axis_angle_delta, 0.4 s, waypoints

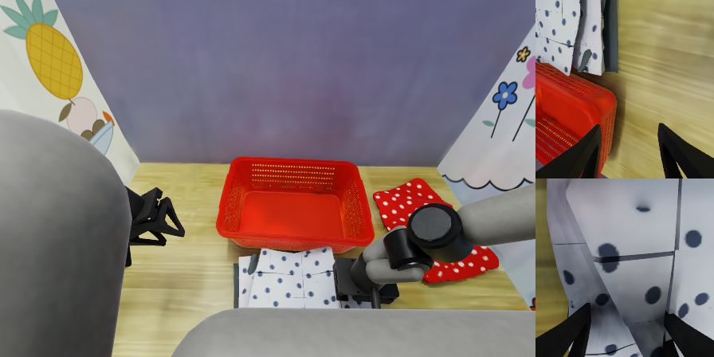R 272 -109 51, 4 6 -100, 4 100 6, 51. L 339 249 154, 1 -51 -86, -11 86 -51, 46. Base. Camera 63 58 596, 70 1 -71, 1 -100 0

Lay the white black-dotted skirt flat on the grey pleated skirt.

right position: -0.3 -0.3 1.7; rotation: 0.03 1.00 0.09 0.6; gripper: 6.0
left position: 2.2 -0.6 -0.4; rotation: -0.90 -0.29 0.32 9.8
base: 0.0 0.0 0.0
